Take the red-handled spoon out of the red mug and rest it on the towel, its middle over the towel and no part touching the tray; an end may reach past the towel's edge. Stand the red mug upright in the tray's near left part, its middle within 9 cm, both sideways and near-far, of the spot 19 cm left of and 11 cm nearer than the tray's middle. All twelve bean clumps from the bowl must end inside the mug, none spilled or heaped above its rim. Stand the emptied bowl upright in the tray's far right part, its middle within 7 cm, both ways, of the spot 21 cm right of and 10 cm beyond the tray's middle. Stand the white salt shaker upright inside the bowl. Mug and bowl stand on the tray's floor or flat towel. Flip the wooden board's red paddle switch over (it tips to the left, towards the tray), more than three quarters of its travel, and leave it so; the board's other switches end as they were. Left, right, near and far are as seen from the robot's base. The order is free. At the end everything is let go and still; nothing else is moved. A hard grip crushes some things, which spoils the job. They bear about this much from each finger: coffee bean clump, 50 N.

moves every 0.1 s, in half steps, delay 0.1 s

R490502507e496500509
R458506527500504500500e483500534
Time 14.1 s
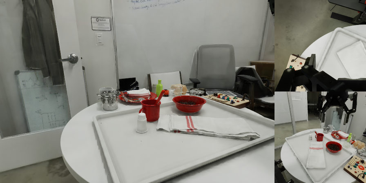C516 R626489391523597490432509427084e630401281

R410516556502508499500e464504569
R348530586502514499500e437512612
R290552610502518499500e409526652
R240580614498520501500e383546678
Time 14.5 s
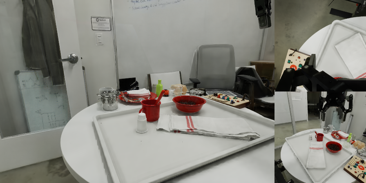C516 R610492397523597492430511430084e624402290

R304570591496516501500e407544646
R286590580494518502500e393562648
R264606563493520504500e383582641
R316578548495518506500e408568606
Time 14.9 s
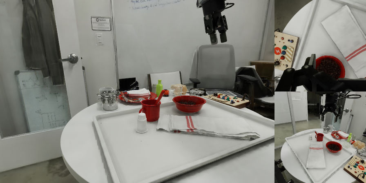C516 R580504405521597489426509434084e612407306

R289596528493518504500e397586603
R282608510492520507500e395598596
R272616492490520507500e392608588
R295612483489518505500e401606575
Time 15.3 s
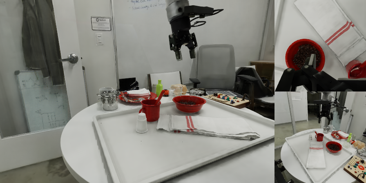C516 R544521405517597483420503440084e597419320

R351584490493514504500e425588557
R414546504495512504500e455560538
R459514516499508502500
R481494522499508502500
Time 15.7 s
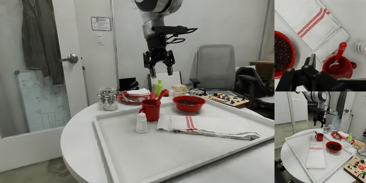C516 R527533402516596479418501443084e588428327

R490486515499506502500
R493488510499506502500
R493492506498506501500
R497496503
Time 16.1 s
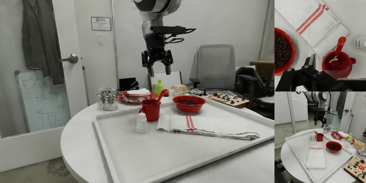C516 R526532403514597479417500444084e587429327

hold
hold
hold
hold
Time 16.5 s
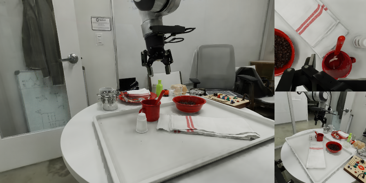C516 R526532404514597478416500445084e587430328

hold
hold
hold
R497510497493498496461
R494524495485496492461
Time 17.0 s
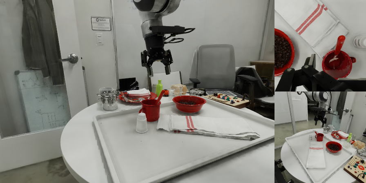C516 R526532404515596478416500446082e586431329

R490538495480494487464
R483552499477492484472
R479572500477492484481
R477586500477490486491
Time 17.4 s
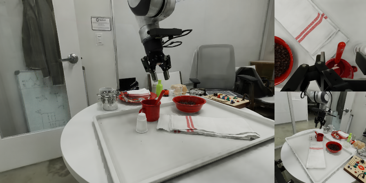C516 R526536401522592468416501445050e583438332

R481590499485492492500
R487590500491494498500
R495572497496494501500
R501552496499494502500
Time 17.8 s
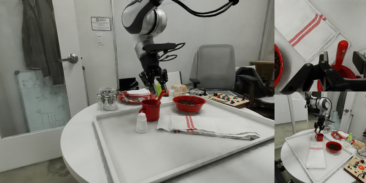C516 R526549399528588461417501444044e578451338

R496528501502496506500
R493514504504496505500
R493506504504496505500
R495504504504496505500
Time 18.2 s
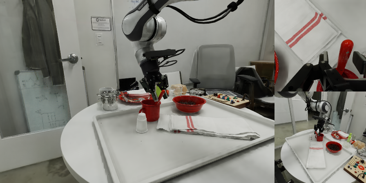C516 R526554399529587460417501444044e577454338

R495504504504496505460
R494506502504496505460
R496504499501496504460
R501502496501496502467
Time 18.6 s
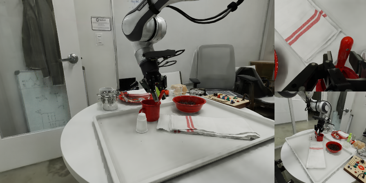C516 R525555399528588461418501443024e577454338

R503498497501498502476
R504496499501498502484
R508480491500498500484
R514464483500500500484
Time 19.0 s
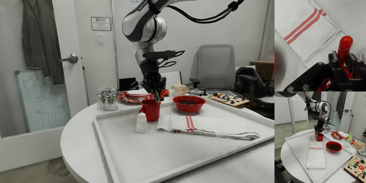C516 R525555399527588462419500442015e578452338

R517442478
R520428475
R522408475
R523394472
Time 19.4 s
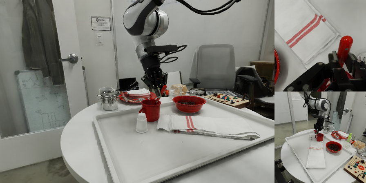C516 R526548397527589462419500442015e579446336

R523396472
R523402472
R520422475
R519442478
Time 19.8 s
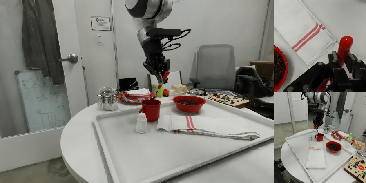C516 R528534395526589463419499442015e583437332

R514466483
R511482488
R510490491
R508494491
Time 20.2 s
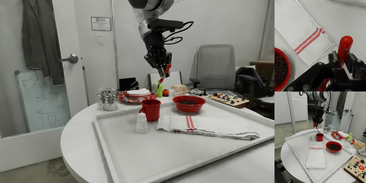C516 R529529393526589463419499441015e584434330

R507492494
R505490494
R503490497
R502492499
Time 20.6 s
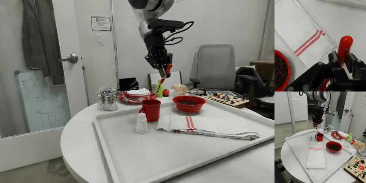C516 R530529392527589462419500441015e584434330

R499494502
R497498505
R497500505
R497500505
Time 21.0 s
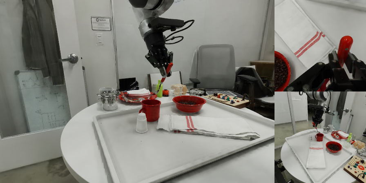C516 R530528392527588462419500441015e584433330

R497502505
R497504505
R499504502
R499506502
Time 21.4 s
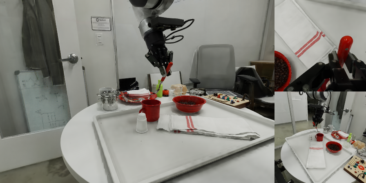C516 R530527392527588462418500442015e584433330

R499506502
R507494502502494506490
R515480502505488511490
R530480502510476520490
R544482500515468529490
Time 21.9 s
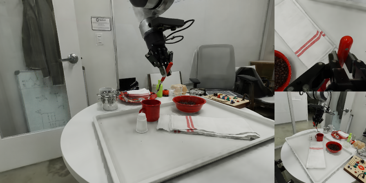C516 R530527393526589462419498441015e585432329

R560496493518460534490
R573508485521458536490
R579522477521456536490
R581530472523456535490
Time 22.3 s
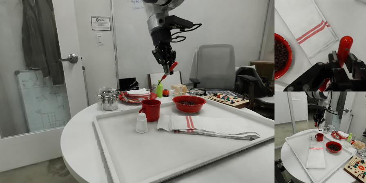C516 R534527397516595472430491429015e592424325

R580538468521456536490
R578540467521456536490
R575542465521456537490
R571540467520458540490
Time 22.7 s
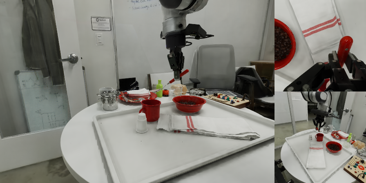C516 R543534397504599483448488415015e600416319

R571540467520458540490
R570538469522458539490
R571536471523458537490
R571536473523458537490
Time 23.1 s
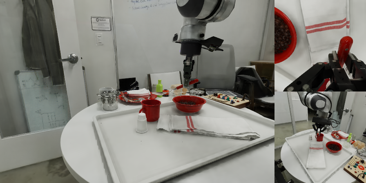C516 R550541396487599490468486406015e607412316

R572540475525460534490
R575544478525460534490
R571558479525464530490
R570570482524468524490
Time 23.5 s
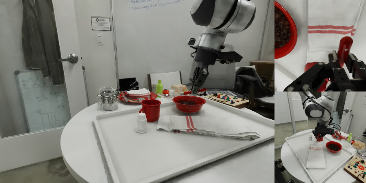C516 R558548395469595494489490401015e611412317

R560576484520474519490
R550584487515482510490
R541582490513488502490
R533576492510494497490
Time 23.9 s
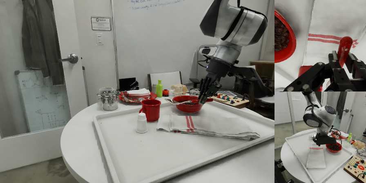C516 R564559394458590495502496400015e614415323

R526560495509496495490
R522550498509496495490
R523540501510498497490
R523536501508498498490
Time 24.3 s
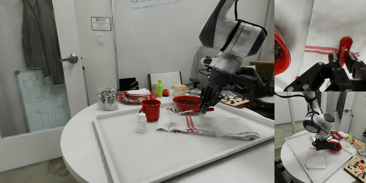C516 R564567393458591495503496400015e614418328

R528532502507498496490
R528528502507498496490
R525526501509500495490
R525526499509500495490
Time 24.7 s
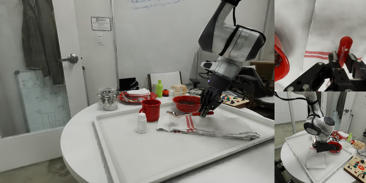C516 R565570393457590495503496400015e614421331

R525526499509498495490
R524524497507498494490
R527518498507498494490
R527514498507498494490
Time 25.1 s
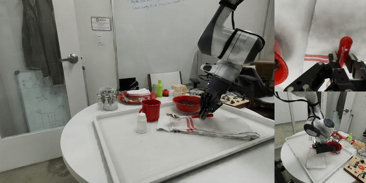C516 R564573393457590495503496400015e614422333

R527510498508498493490
R529508498508498493490
R529508498508498493524
R528508496508498493524
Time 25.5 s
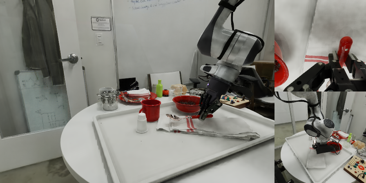C516 R565573393457590496503497400015e614423333

R525508493505500494524
R520506490503500497517
R514502490501500498508
R507498494
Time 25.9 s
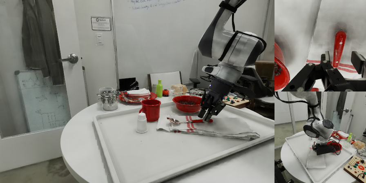C516 R568575393459591498504500400040e614423333

R501496496
R499494498
R498492499
R498492499
R498494499
R499494498
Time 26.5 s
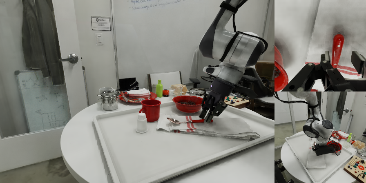C516 R568575393459591498504500400040e614423333

R499496498
hold
hold
hold
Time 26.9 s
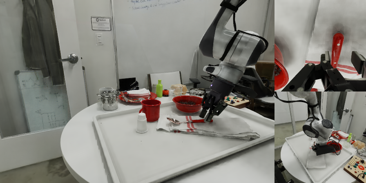C516 R568574393460591498504500400040e614422332

hold
R495476504
R489452505498504499500
R468440520494510493510
R448438528490516488510
R434444538487520483508
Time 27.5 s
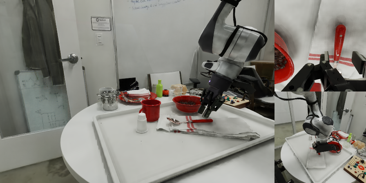C516 R566569395460592500500499400046e613420330

R448464530488514487500
R447476539487516485500
R449484546485520484500
R442484557484524480500
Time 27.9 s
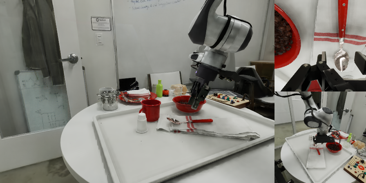C516 R556561398466594499491495401050e607418325

R452492550487518483500
R445498554487518483500
R444504558486520481500
R438502566485522477500
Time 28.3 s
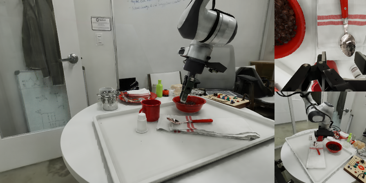C516 R547556403471596496480490403050e602419325

R450506558488518481500
R447506561487518479500
R446506564487520477500
R445504568486522475500
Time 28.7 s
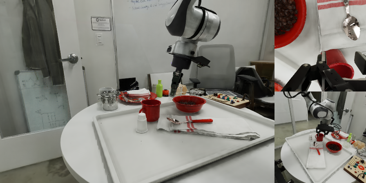C516 R538552409476597493469486406050e597423326

R455508561489516478500
R461512557492514479500
R470516553492514479500
R475516551492512479500
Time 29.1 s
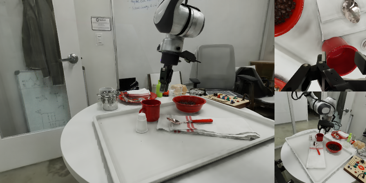C516 R528549414482598489459482411050e591429330

R479514548494510481500
R484516544497508482500
R492518536497506484500
R497520532497504484500
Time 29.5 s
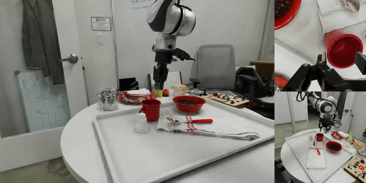C516 R524548417484598487455481413050e588433332

R498518530497504484500
R497518532499504484500
R497516532499506484500
R496518530499504484500
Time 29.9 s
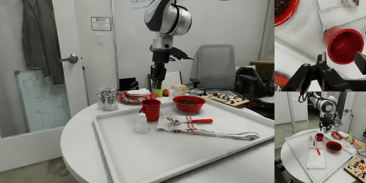C516 R522547419485598486452480414050e587435333

R502520527500502485500
R507522523500502485500
R511522522500502487500
R514522519500500487500
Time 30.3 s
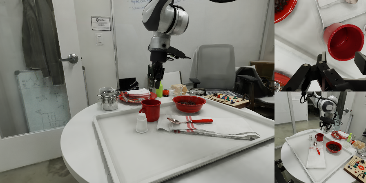C516 R521547420486598485451480415050e586437334

R514520519500500487500
R513520517500500487500
R507518517501500489500
R500510515502500493500
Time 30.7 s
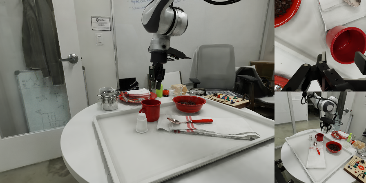C516 R522549421489598485450481416050e585439335

R497502511
R498496507
R501494502
R502494499
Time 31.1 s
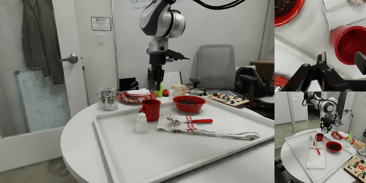C516 R522550423492599486449483415050e584441336

R501496498
R503498495
R503498495
R503498495
R503498495
R503498495
R503498495
R503498495
R503498495
R500516494
R498532492
R494554493
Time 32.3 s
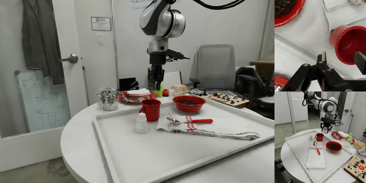C516 R522551423492599485449483416050e584442336

R486570496
R483576499
R483574499
R485564500
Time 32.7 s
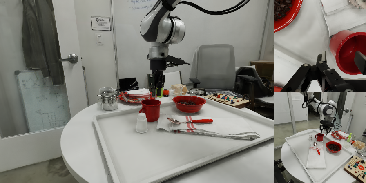C516 R523558420493598484449483416050e583443337

R486550502504500505500
R485534505504500505500
R485520506504500505500
R484514509504500505500
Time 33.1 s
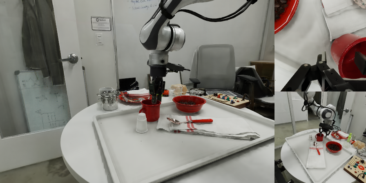C516 R523564419494598484449483416050e582446337

R484512509504500505500
R484512509504500505460
R484512509504500505460
R488512508504500505460
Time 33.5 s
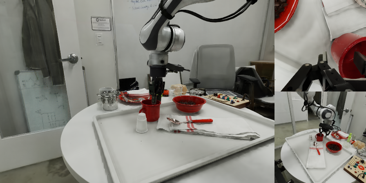C516 R523565419493599484449483416043e582446338

R491510505501500504461
R495506504501500504470
R496502501501498502479
R497476503501498502488
